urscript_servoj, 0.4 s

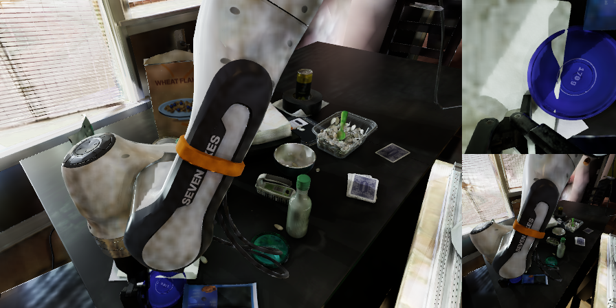R joints 26 49 11 -101 -15 149 10, 508 386 1, -1 -1 -100, -62 79 0, 87. Camera 191 501 540, 50 -62 -60, -80 -60 -5
servoj([0.4589, 0.8627, 0.1927, -1.7671, -0.2686, 2.5923, 0.1696])
rq_move(4)

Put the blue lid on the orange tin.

servoj([0.4567, 0.8567, 0.1902, -1.7753, -0.2686, 2.6024, 0.1695])
rq_move(56)
